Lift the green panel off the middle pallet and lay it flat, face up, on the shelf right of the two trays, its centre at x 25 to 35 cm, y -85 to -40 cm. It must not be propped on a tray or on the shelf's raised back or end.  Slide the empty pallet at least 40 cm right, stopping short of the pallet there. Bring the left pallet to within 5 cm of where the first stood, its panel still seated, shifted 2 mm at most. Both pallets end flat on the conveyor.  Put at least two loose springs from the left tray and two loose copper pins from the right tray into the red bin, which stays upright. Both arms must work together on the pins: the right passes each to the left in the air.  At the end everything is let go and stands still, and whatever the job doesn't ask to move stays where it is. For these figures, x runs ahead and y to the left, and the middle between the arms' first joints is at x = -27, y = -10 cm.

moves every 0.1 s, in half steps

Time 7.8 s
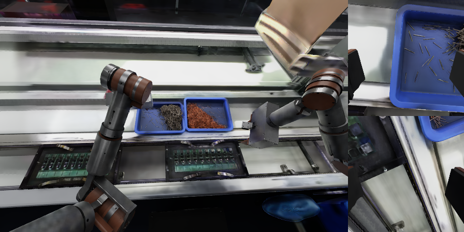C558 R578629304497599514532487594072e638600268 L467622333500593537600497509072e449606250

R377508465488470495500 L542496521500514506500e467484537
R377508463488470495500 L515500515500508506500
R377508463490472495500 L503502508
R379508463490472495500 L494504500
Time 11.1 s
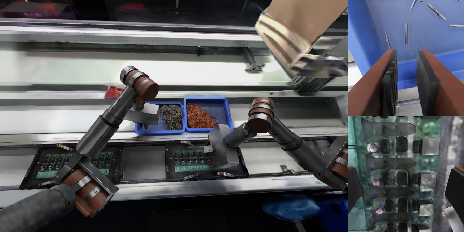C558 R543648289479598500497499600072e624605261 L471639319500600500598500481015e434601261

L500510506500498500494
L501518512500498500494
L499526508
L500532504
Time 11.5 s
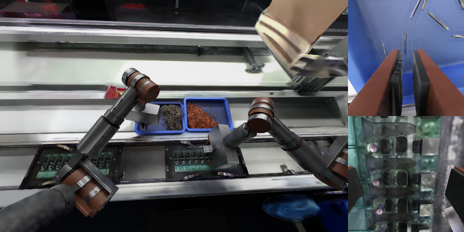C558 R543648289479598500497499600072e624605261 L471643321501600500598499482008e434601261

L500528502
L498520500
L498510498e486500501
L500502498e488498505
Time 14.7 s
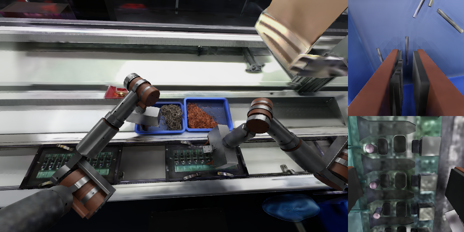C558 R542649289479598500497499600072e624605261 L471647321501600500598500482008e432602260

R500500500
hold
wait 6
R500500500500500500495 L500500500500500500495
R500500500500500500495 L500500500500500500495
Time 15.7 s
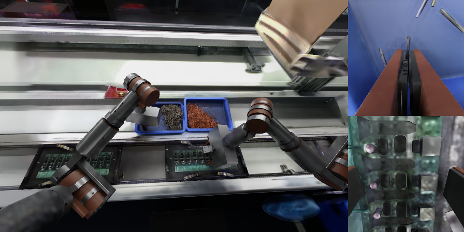C558 R543649289479598500497499600069e624605261 L471647321500600500598500482002e432602260

R500500500500500500491
R500500500500500500491
R500500500500500500491
R500500500500500500491
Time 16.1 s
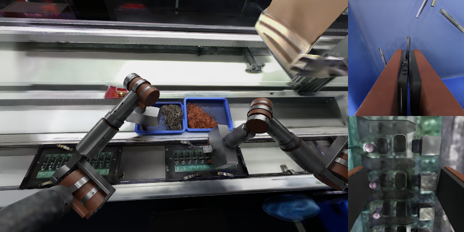C558 R543649289479598500497499600056e624605261 L471647321500600500598500482002e432602260

R500500500500500500491
R500500500500500500495
R500500500500500500495
R498492500500500500495 L500492500
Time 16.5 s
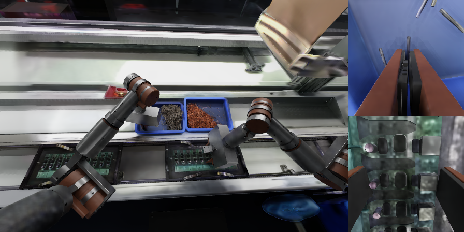C558 R543649289479598500497499600056e624605261 L471647321500600500598500482002e432602260

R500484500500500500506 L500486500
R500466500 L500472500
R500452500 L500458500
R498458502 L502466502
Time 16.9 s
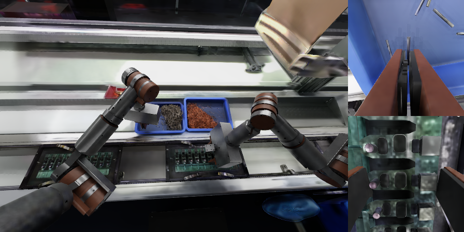C558 R543643289480598500496499600056e623604263 L471641321500600500598500482002e433600262

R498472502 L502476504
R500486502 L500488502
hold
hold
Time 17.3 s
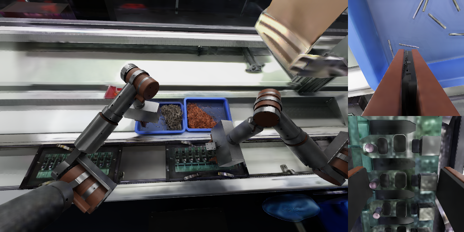C558 R543640289480598500496499600056e622602264 L471639321500600500598500482000e433599263

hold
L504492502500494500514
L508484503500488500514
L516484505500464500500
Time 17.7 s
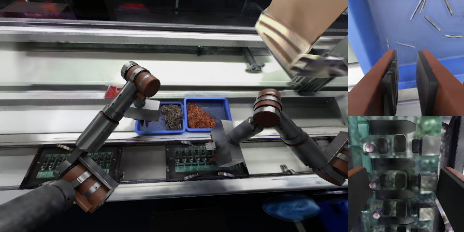C558 R543640289480598500496499600056e622602264 L472637321500600500599500486014e435599263

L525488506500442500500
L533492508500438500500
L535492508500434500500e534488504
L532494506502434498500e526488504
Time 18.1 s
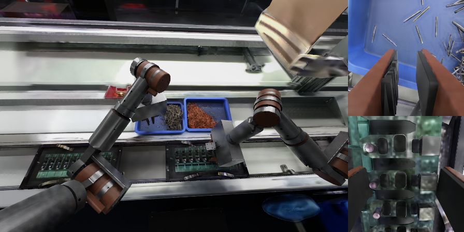C558 R543640289480598500496499600056e622602264 L478635323500600500591500541014e445597263

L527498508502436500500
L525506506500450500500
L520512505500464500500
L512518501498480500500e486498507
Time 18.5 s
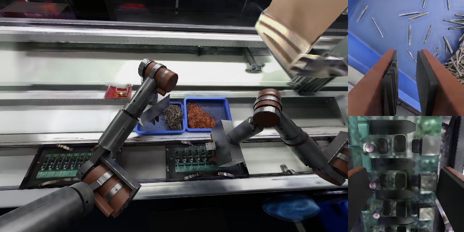C558 R543640289480598500496499600056e622602264 L483636324501600500571499570014e450596262

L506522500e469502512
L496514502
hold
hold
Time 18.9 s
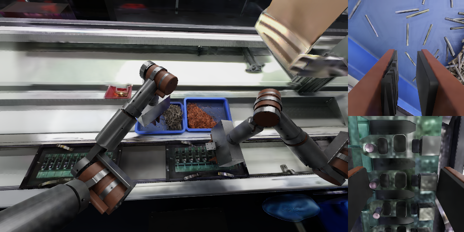C558 R543640289480598500496499600056e622602264 L483638325500600500571500571014e447596263

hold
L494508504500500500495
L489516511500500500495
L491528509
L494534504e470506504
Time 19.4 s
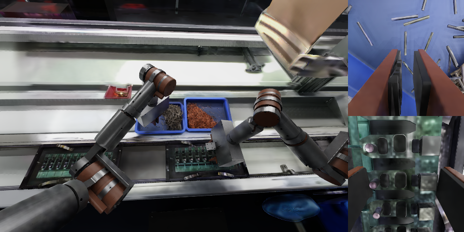C558 R543640289480598500496499600056e622602264 L482643326501600500571499571009e445596263

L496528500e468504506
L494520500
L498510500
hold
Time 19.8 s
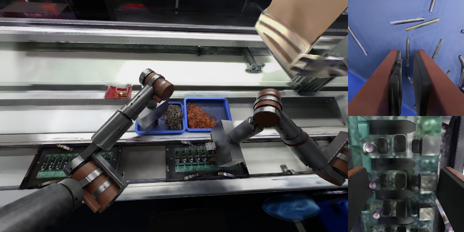C558 R543640289480598500496499600056e622602264 L482646326501600500571500571009e442597264

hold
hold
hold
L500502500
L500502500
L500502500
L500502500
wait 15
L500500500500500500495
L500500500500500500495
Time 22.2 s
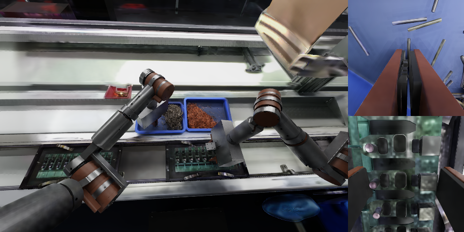C558 R543640289480598500496499600056e622602264 L482646326500600500571500571002e442596264

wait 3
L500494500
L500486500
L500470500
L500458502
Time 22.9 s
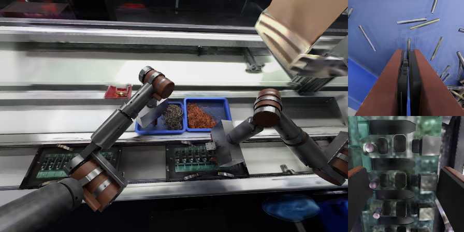C558 R543640289480598500496499600056e622602264 L481643326500600500571500571002e442596265

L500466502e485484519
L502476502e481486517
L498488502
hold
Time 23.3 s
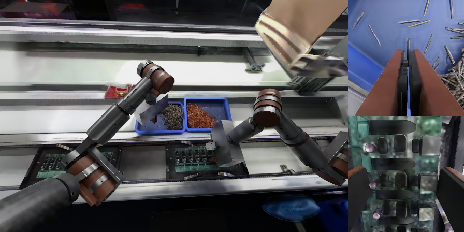C558 R543640289480598500496499600056e623602264 L481639326500600500571500571002e440593267

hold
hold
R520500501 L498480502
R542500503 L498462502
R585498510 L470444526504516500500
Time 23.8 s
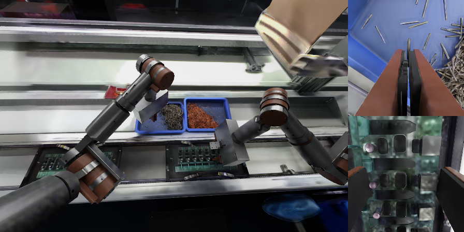C558 R549639289479598500496499600056e629603264 L480633327500600500573500569002e439591269

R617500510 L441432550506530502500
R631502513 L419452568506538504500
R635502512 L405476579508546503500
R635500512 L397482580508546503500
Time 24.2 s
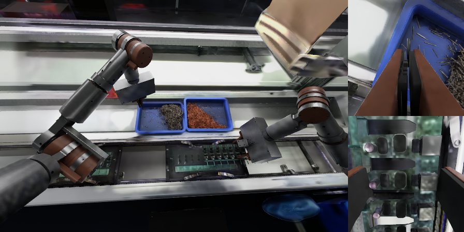C558 R577638292479598500496499600056e653604262 L463624342500600505591498541002e426582277

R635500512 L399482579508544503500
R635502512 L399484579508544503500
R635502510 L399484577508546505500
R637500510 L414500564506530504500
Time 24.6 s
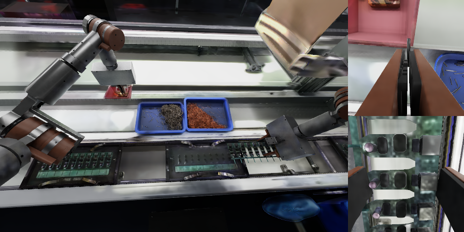C558 R605638294479598500496499600056e679598255 L442622359500599512600499508002e413572282

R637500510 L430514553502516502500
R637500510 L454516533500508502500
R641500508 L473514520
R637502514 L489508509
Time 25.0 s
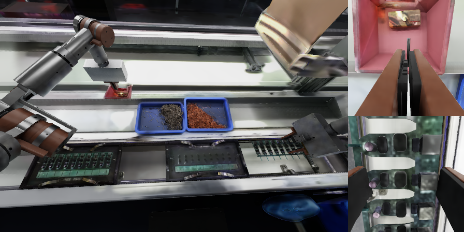C558 R630637296479598501495498600056e701588246 L433625365499599513600500503002e410567284

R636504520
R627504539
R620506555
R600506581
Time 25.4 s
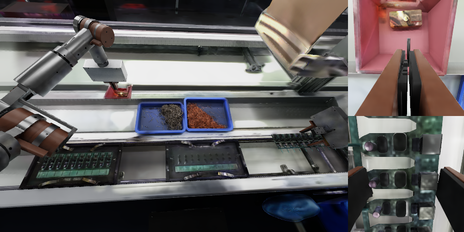C558 R657638305479598500495499600056e713575240 L433625366499599512600500503002e410567284

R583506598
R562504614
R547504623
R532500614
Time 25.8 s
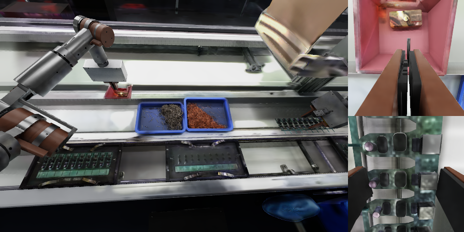C558 R675640331481598500496499600056e703576255 L433625366499599512600500503002e410567284

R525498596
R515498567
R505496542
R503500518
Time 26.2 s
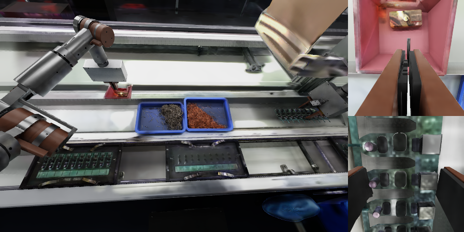C558 R679640343480598500496499600056e694575266 L433625366499599512600500503002e410567284

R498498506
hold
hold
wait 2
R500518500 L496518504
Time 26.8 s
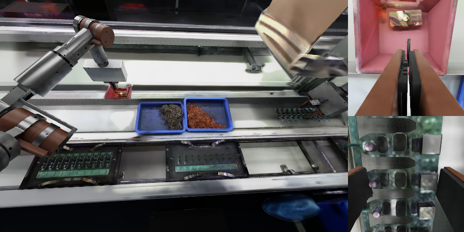C558 R679640344480598500496499600056e694574267 L433625366499599512600500503002e410567284

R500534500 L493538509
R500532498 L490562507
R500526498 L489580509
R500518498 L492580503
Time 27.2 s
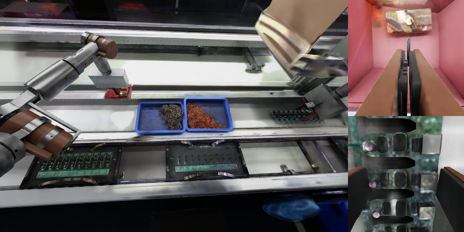C558 R679646344480598501496498600056e692576267 L431639368500599513600500503002e413569284

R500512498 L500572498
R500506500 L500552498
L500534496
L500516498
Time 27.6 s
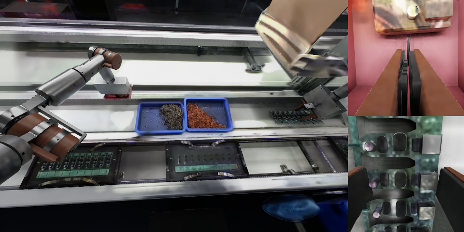C558 R679647344480598501496499600056e692577267 L431649368500599513600500503002e415570283

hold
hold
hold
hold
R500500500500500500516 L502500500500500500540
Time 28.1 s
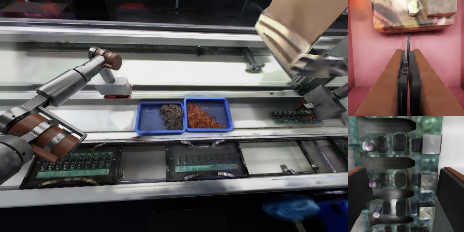C558 R679647344480598501496499600056e692577267 L431650368500599512600500503002e416570283

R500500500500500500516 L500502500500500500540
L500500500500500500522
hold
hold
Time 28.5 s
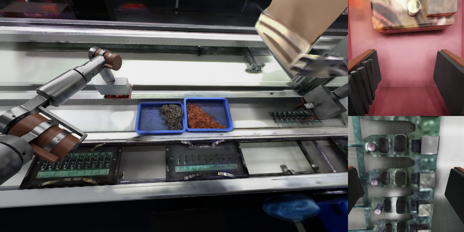C558 R679647344480598501496499600072e692577266 L431650368500599512600500503044e415570283

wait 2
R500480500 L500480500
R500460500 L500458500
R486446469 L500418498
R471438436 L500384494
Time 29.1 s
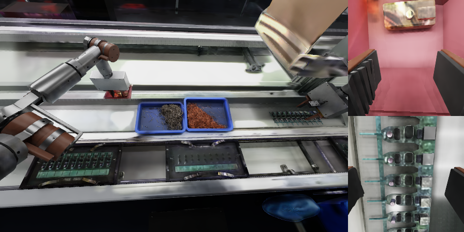C558 R675638339479598501497498600072e697576262 L431637367499599512600501502044e412570283

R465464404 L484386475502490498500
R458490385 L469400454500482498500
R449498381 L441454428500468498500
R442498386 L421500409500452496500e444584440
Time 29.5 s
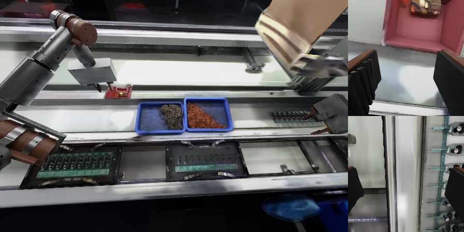C558 R664634316479598501497499600072e709576247 L422620354499599512597498523044e400575277

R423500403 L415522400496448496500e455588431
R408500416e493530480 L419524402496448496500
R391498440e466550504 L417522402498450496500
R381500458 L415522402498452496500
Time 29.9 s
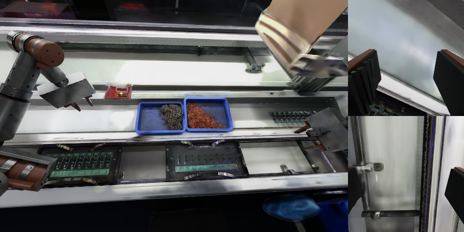C558 R647634301481598500497500600072e709580243 L406624335498600509583497555044e392589264

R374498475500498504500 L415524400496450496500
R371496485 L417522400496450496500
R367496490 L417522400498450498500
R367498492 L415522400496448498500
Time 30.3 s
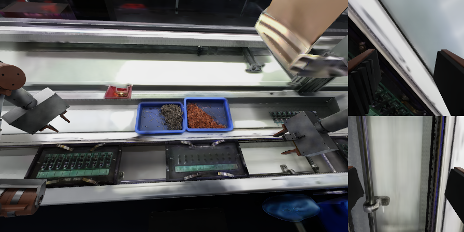C558 R616635296480598499497500600072e687594254 L385629311498600505551497586044e385601245

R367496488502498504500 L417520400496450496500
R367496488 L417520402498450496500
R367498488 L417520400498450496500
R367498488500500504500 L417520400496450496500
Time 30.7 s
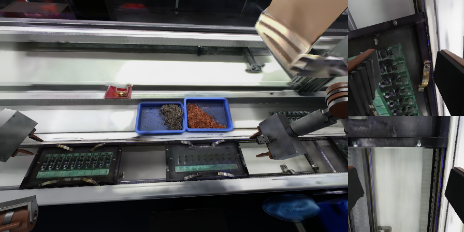C558 R592634294478598501496499600072e666601261 L369633292500600502520498598044e382608231

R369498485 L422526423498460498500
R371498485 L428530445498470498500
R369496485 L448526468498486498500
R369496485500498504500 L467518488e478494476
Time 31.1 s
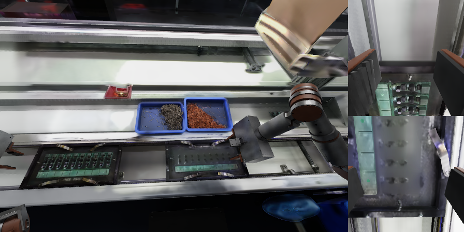C558 R560635291477597500497499600072e638603265 L353639280501600501497499600044e380609222

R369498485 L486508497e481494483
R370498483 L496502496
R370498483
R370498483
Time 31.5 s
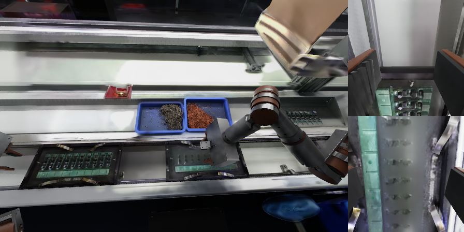C558 R536635288476597500497499600072e617601264 L352639279501600500497500600044e377609220

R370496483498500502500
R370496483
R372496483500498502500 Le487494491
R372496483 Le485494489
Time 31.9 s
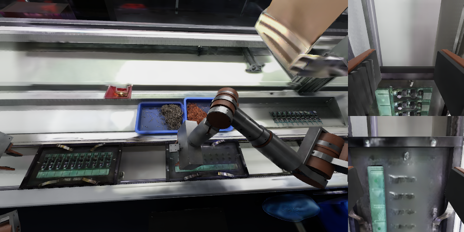C558 R504636285475597500497499600072e593590261 L352640279501600500497500600044e376608219

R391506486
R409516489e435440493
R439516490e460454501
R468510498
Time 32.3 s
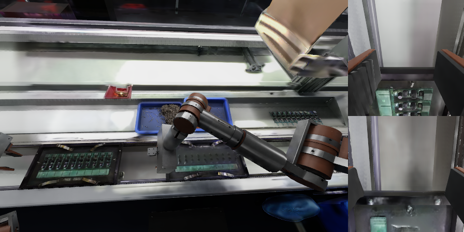C558 R488639283474597499496500600072e579579259 L352640279501600500497500600044e376608218

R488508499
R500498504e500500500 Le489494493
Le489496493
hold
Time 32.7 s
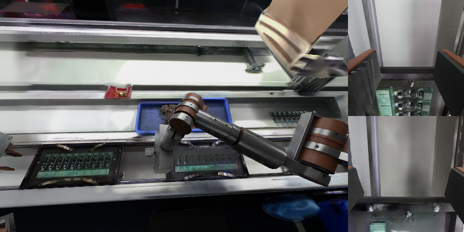C558 R486639283475597500496499600072e579576261 L352640279501600500497500600044e375608218

hold
hold
R502514500 L500514500
R506526500 L500526500
R510542499 L504540500
